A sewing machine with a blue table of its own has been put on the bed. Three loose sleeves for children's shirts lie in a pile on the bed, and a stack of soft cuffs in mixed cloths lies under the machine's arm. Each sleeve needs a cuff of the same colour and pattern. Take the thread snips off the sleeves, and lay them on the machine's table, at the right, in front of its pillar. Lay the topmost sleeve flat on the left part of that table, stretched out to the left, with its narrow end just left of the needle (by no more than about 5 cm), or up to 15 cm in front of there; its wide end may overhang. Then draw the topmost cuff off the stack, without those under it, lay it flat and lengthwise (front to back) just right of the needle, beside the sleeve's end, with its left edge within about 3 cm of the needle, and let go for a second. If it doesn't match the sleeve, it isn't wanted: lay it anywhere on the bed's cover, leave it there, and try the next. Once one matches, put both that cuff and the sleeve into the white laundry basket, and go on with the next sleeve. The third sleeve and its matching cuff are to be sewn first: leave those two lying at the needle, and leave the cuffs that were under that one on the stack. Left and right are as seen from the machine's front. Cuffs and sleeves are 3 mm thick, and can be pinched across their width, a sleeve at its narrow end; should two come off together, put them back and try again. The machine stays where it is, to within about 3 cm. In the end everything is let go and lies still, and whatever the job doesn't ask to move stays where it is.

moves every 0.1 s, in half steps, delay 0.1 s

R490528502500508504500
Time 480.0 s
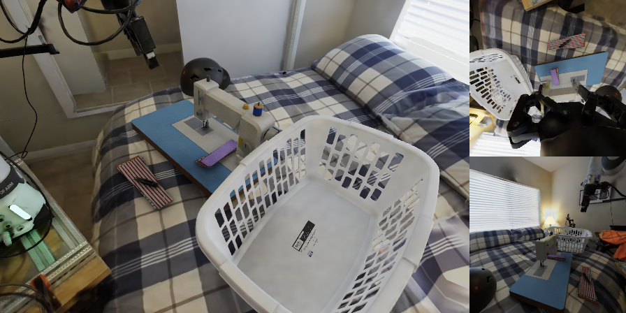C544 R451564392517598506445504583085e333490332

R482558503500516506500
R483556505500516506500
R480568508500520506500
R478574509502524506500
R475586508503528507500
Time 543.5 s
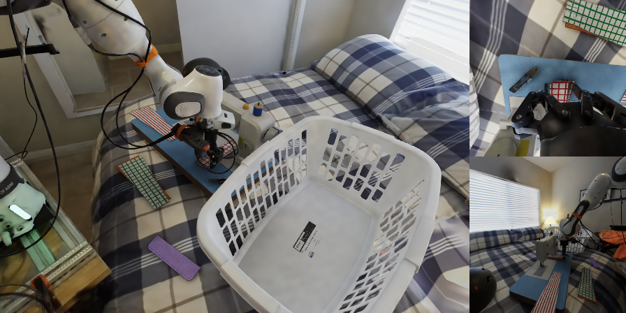C544 R475663409492600497422495563057e406515374

R503500501500500500484
R503502501500500500489
R502502499500500500489
R502502499500500500489
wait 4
R501484502
R501464502
R501454502
R500448500
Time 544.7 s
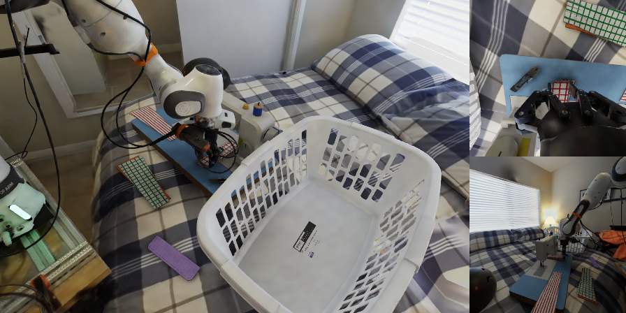C544 R476662409492600497422496563047e405514373

R496460501
R494476500
R491490499
R489498500
R489498500
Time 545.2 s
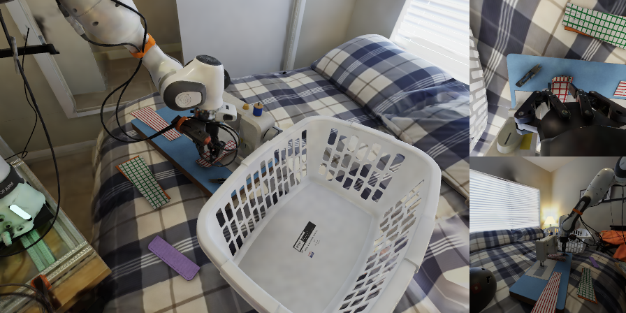C544 R477656409493600497422496563047e403512373

R492498501
R494496502
R496496501
R497496503
R497498503
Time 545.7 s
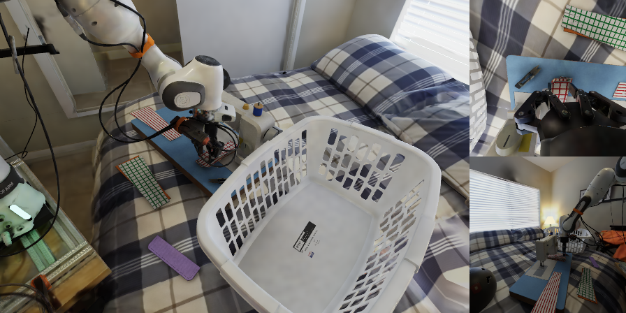C544 R476656408492600497422496563047e403511372

hold
hold
hold
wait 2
R482498525502502499490
R463496547502504499490
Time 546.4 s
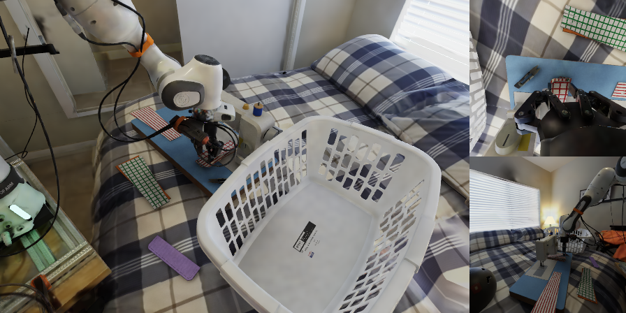C544 R475656409492600497422496563047e402511373

R465496546
R458498556499506498490
R454502562499508496490
R448506570499510496490
R462504556500510496490
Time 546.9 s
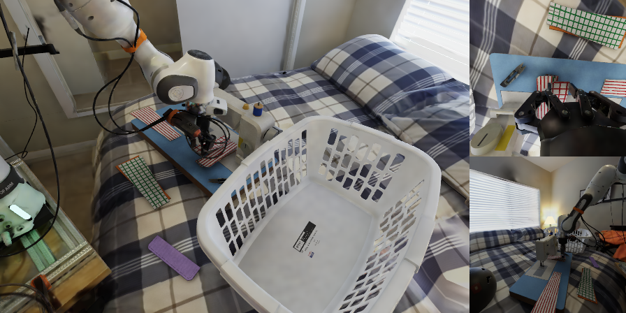C544 R467656418491600497423494564047e400510375

R465514557500510496490
R468520554500510496490
R468526554500510496490
R474526549500508496490
R482534542500506496490
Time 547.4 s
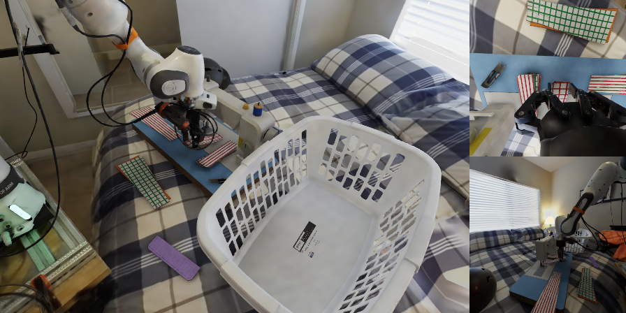C544 R459657428490600497426495567047e398510380

R489538532500506496490
R493540526500506496490
R496540523500506496490
R501532519
R504530516
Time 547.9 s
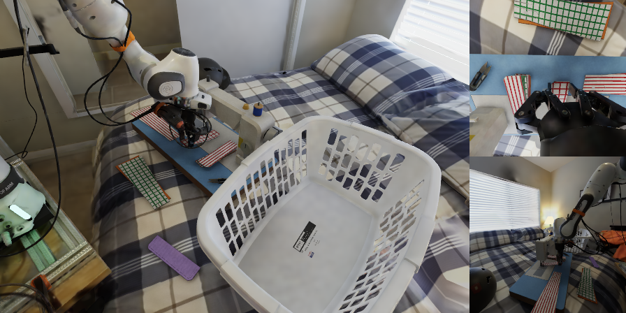C544 R455661433491600497427495569047e397511382

R507530512
R508534510
R508536510
R506536509
R508530510
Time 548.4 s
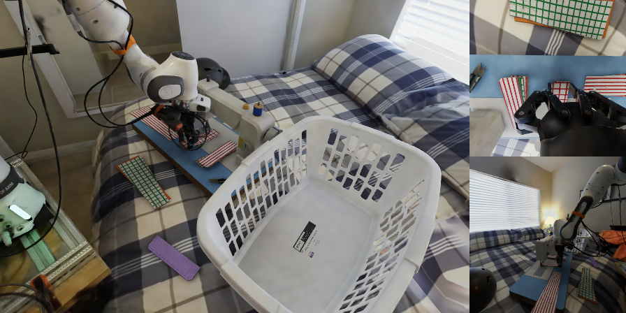C544 R454664433490600497428495569047e398513384

R510524509
R510520509500502496519
R513516510500502496519
R513516510500502496519
R510516509500502496509
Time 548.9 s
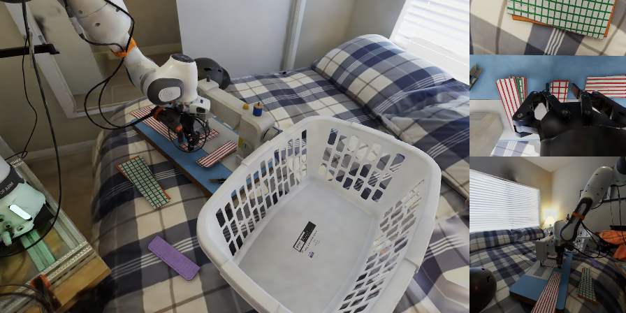C544 R453665434491600498428495569061e399514384

R509512505
R508508503
R507502501
R506498500
hold
